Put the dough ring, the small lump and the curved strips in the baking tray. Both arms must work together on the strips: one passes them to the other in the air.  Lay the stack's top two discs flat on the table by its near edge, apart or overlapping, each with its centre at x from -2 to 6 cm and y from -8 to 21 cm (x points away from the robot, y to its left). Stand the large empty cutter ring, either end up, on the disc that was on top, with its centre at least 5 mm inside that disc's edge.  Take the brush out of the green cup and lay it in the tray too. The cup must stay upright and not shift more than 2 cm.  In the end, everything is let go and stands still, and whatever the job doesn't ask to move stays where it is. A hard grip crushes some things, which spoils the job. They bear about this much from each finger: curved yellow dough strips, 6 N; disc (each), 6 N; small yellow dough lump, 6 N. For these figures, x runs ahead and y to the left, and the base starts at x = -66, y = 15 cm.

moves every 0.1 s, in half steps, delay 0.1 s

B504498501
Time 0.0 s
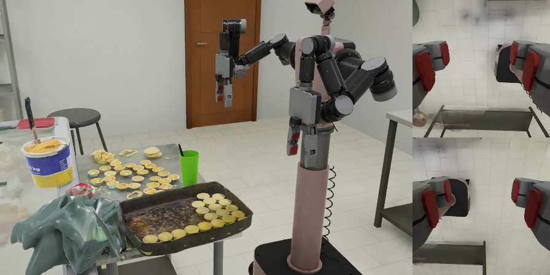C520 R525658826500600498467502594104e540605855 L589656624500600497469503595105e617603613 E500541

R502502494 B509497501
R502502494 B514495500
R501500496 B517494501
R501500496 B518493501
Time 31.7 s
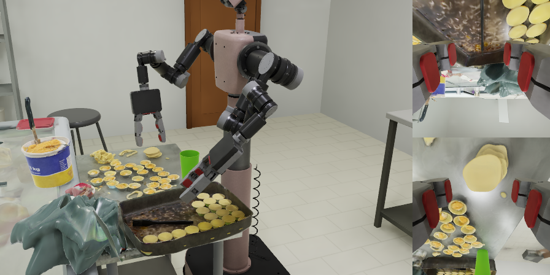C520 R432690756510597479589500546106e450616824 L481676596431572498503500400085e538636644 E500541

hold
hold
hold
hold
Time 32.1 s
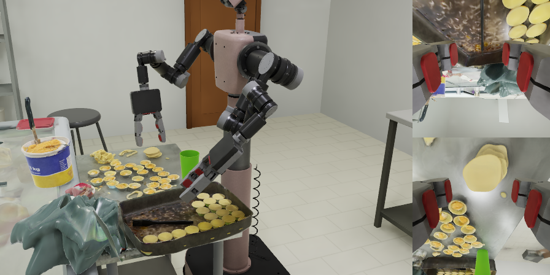C520 R432690756510597479589500546106e450616824 L481676596431572498503500400084e538636644 E500541

hold
hold
hold
R497510503501498498500
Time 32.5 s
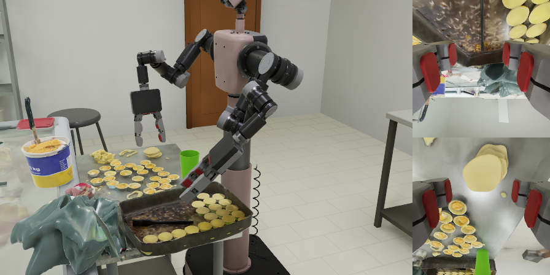C520 R432690756510597479589500546106e450616824 L481676596431572498503500400084e538636644 E500541

R495522507501494498500
R495518509
R498520506500498500494
R499524502500498500494
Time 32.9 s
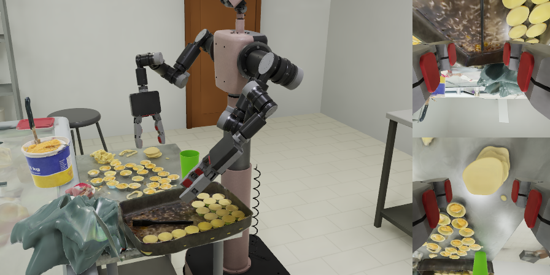C520 R431693757512597479587500549101e450616825 L481676596431572498503500400083e538636644 E500541

R499528504
R499528504500498500500
R501518504
R499516502
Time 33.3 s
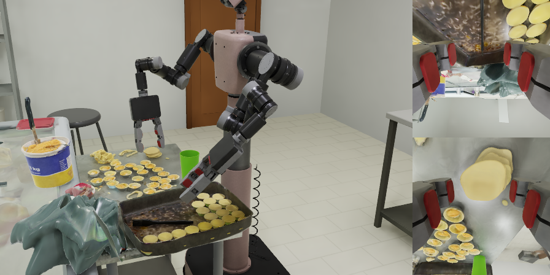C520 R431698757512597479587500550099e451618826 L481676596431572498503500400085e538636644 E500541

R500522500
R502516501
R500504500500500500493
R500500500500500500493
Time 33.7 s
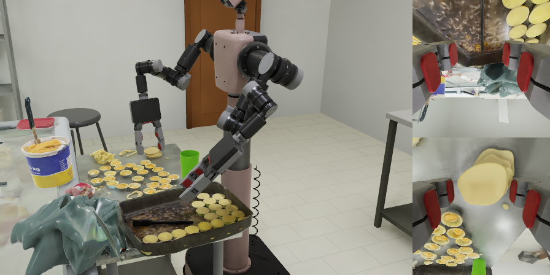C520 R431702757512597479587500550093e452620826 L481676596431572498503500400084e538636644 E500541

R500500500500500500496
R500500500500500500492
hold
R500498500500500500493
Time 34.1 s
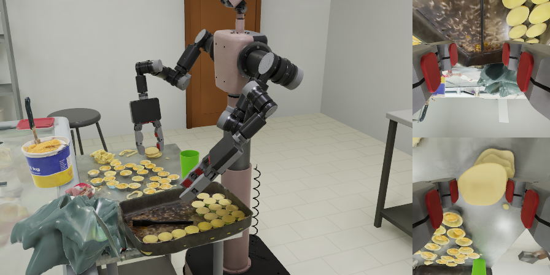C520 R431702757512597479587500550085e452620826 L481676596431572498503500400084e538636644 E500541

R500498500500500500492
hold
hold
hold
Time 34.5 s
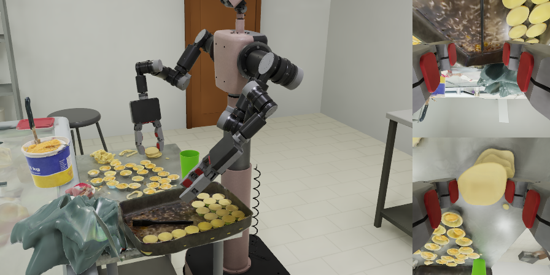C520 R431702757512597479587500550078e452620826 L481676596431572498503500400084e538636644 E500541

R500488500
R500476500
R498462499
R498452499
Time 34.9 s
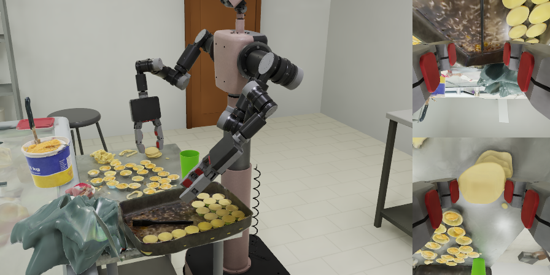C520 R431699758512597480587500550078e451619826 L481676596431572498503500400083e538636644 E500541

R499458497
R499468497
R501482498
R499494497
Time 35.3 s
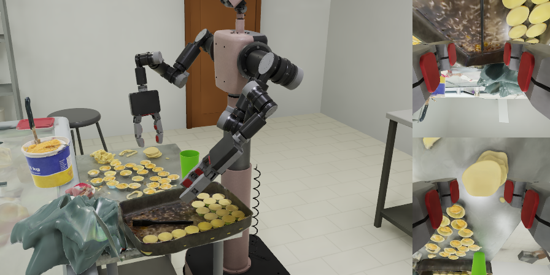C520 R431692758512597480587500550078e449615825 L481676596431572498503500400085e538636644 E500541

hold
hold
hold
hold
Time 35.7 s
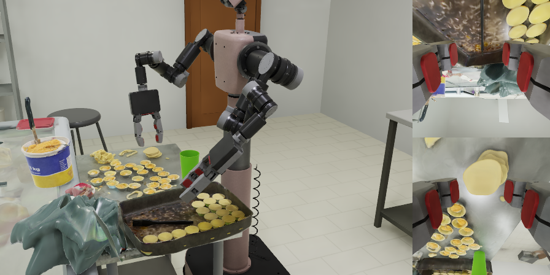C520 R431691758512597480587500550078e449615825 L481676596431572498503500400084e538636644 E500541

hold
hold
hold
hold
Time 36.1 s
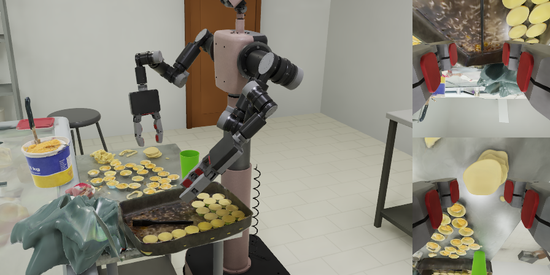C520 R431691758512597480587500550078e449615825 L481676596431572498503500400084e538636644 E500541

hold
hold
hold
hold
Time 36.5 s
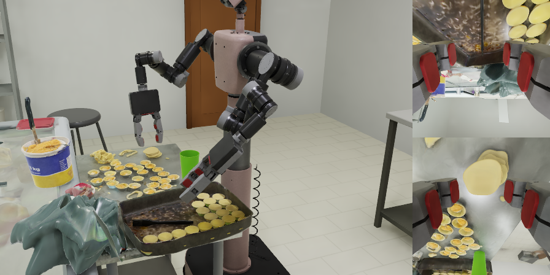C520 R431691758512597480587500550078e449615825 L481676596431572498503500400083e538636644 E500541

L500500500500500500505
hold
hold
hold
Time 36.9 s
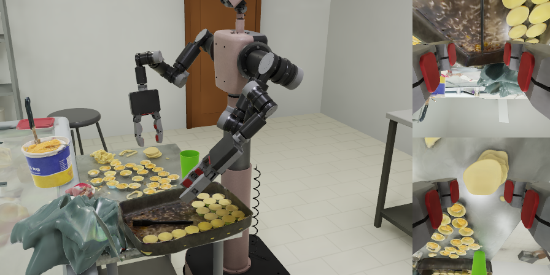C520 R431691758512597480587500550078e449615825 L481676596431572498503500400085e538636644 E500541

hold
hold
hold
hold
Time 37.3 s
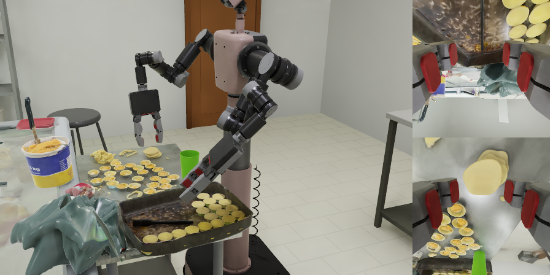C520 R431691758512597480587500550078e449615825 L481676596431572498503500400084e538636644 E500541

hold
hold
hold
hold
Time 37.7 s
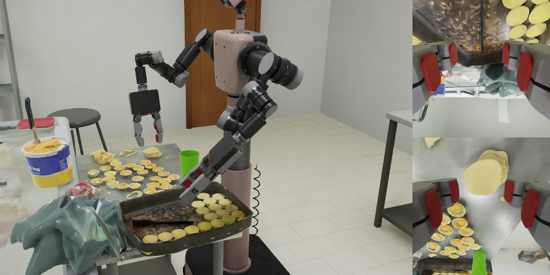C520 R431691758512597480587500550078e449615825 L481676596431572498503500400084e538636644 E500541

hold
hold
hold
hold
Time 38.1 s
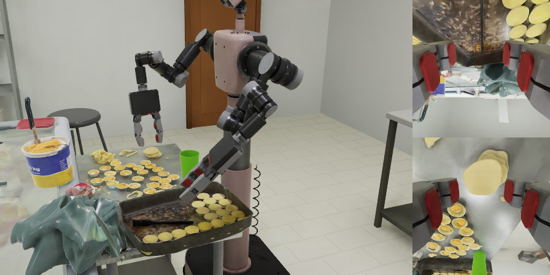C520 R431691758512597480587500550078e449615825 L481676596431572498503500400084e538636644 E500541

hold
hold
hold
hold
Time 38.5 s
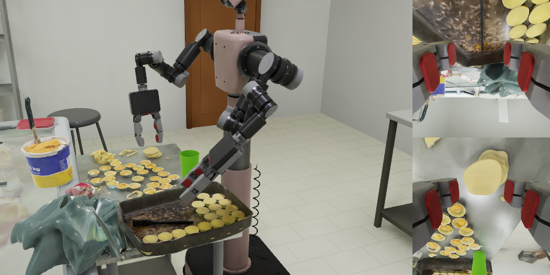C520 R431691758512597480587500550078e449615825 L481676596431572498503500400084e538636644 E500541

hold
hold
hold
hold
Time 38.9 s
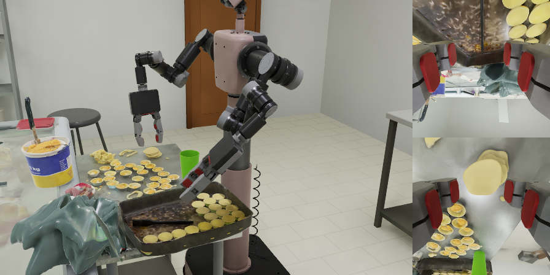C520 R431691758512597480587500550078e449615825 L481676596431572498503500400085e538636644 E500541

hold
hold
hold
hold
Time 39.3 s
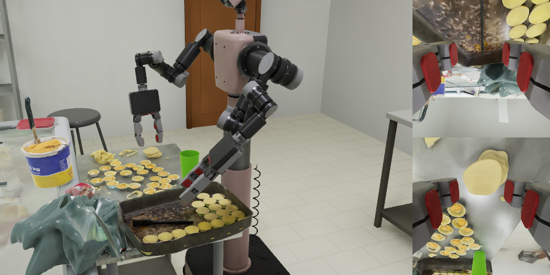C520 R431691758512597480587500550078e449615825 L481676596431572498503500400084e538636644 E500541

hold
hold
hold
hold
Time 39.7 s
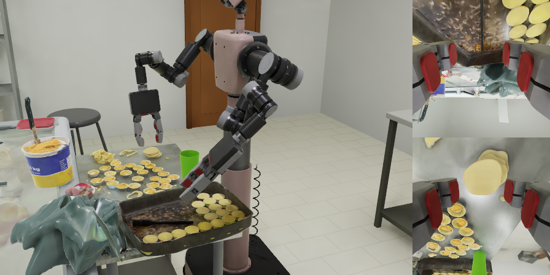C520 R431691758512597480587500550078e449615825 L481676596431572498503500400084e538636644 E500541

hold
hold
hold
hold
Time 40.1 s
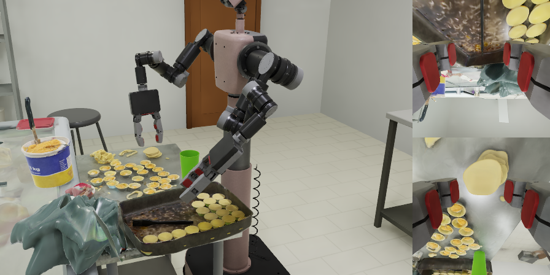C520 R431691758512597480587500550078e449615825 L481676596431572498503500400084e538636644 E500541

hold
hold
hold
hold
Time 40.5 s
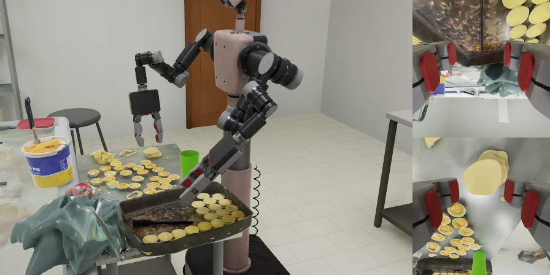C520 R431691758512597480587500550078e449615825 L481676596431572498503500400085e538636644 E500541

hold
hold
hold
hold
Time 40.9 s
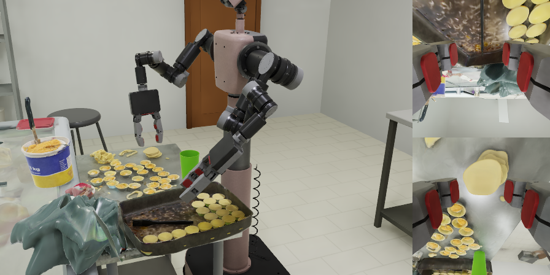C520 R431691758512597480587500550078e449615825 L481676596431572498503500400084e538636644 E500541

hold
hold
hold
hold
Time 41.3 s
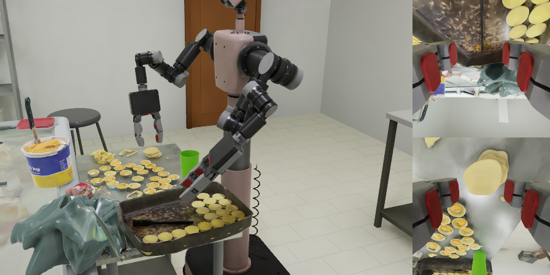C520 R431691758512597480587500550078e449615825 L481676596431572498503500400084e538636644 E500541

hold
hold
hold
hold
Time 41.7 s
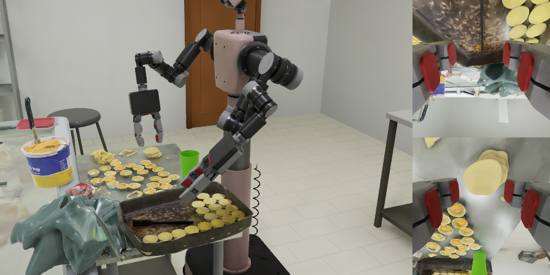C520 R431691758512597480587500550078e449615825 L481676596431572498503500400084e538636644 E500541

hold
hold
hold
hold
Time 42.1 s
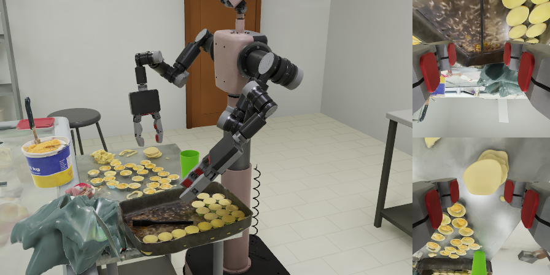C520 R431691758512597480587500550078e449615825 L481676596431572498503500400084e538636644 E500541

hold
hold
hold
hold
